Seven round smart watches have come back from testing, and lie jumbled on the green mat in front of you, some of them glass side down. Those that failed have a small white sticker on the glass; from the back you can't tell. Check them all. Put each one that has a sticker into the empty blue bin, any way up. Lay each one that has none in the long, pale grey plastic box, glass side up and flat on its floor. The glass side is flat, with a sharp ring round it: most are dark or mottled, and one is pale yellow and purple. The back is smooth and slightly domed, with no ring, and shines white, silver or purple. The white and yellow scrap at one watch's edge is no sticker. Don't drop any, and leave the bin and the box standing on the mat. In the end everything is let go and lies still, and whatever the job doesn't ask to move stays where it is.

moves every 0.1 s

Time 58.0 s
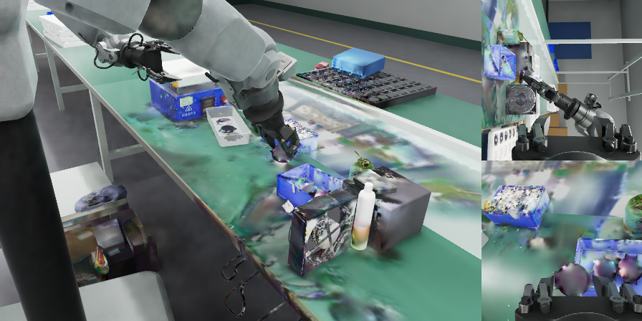C529 R520608452527583549570518431054e470504337 L459569493571500430500400500063e342513569

R534518493475506499490
R526512498482504499490e526488546
R518508500488503499490e520485537
R510504499493501499490
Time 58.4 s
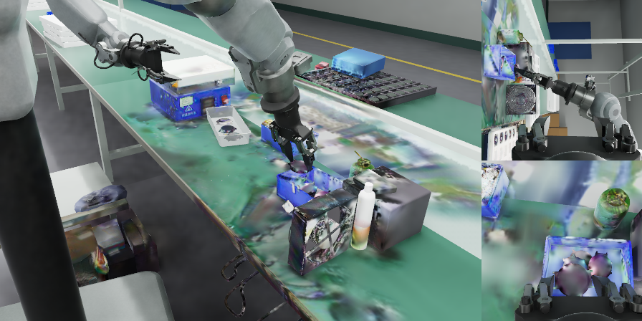C529 R529613449530591527565501424054e479501352 L459569493571500430500400500063e342513569

R504500501
R501500499
R501500498
R501500498
R502500498
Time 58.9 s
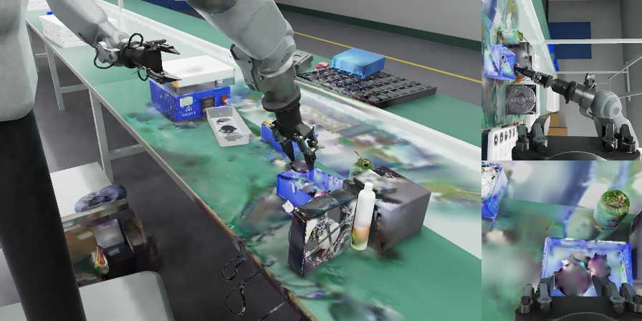C529 R529613450530592526566500424054e479501354 L459569493571500430500400500063e342513569

hold
hold
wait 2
R501507501500503500490
R502514503499506501490
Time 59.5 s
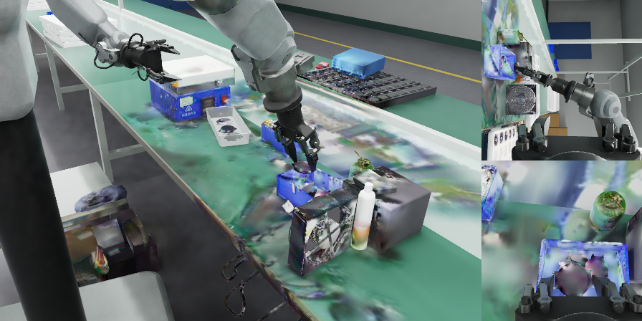C529 R530614449531592525563499422054e480501355 L459569493571500430500400500063e342513569

R500526504499506502490
R501531506500505501490e507507523
R499528503499503501490e506502519
R499519502
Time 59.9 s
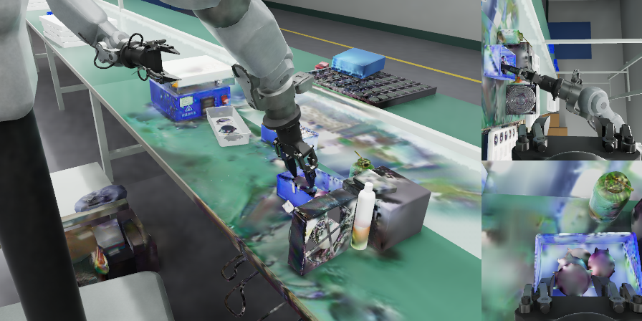C529 R531624451531592522558499419054e482504361 L459569493571500430500400500063e342513569

R501508503500500500514
R498505500501500501510
R498503500501500501507
R499503499e501496503
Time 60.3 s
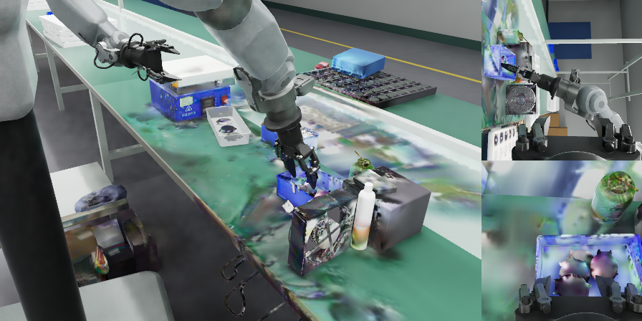C529 R531625451531592523559500419063e482504363 L459569493571500430500400500063e342513569

R499502499e501496503
hold
hold
hold
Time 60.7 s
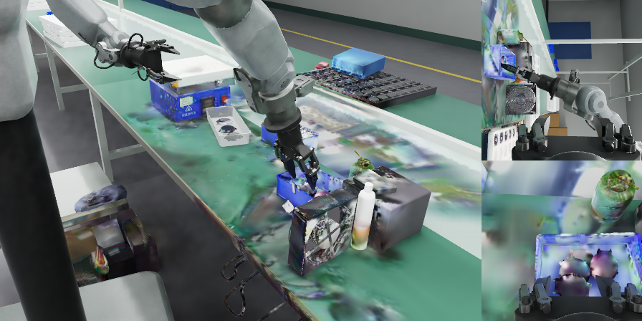C529 R531626451531592522559500419063e482503363 L459569493571500430500400500063e342513569

hold
R499493499
R498486499
R497467497
R494453495
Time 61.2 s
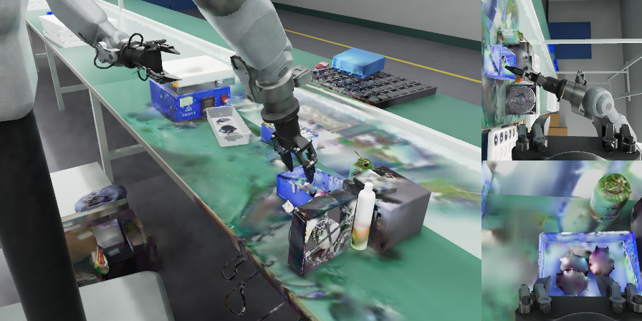C529 R529618450530593522559500419063e482499360 L459569493571500430500400500063e342513569

R489447491e493465477
R481452485e490465474
R484467484
R489479489
